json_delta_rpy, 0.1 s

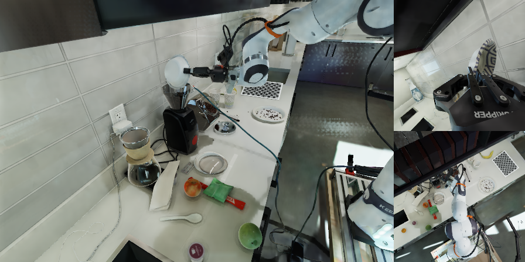R 753 -127 406, 84 52 15, 53 -73 -42, 11. Camera 348 574 640, 39 -74 -55, -90 -44 -3

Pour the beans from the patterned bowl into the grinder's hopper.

{"arm": {"position": {"x": 0.2, "y": 0.0, "z": 0.4}}}
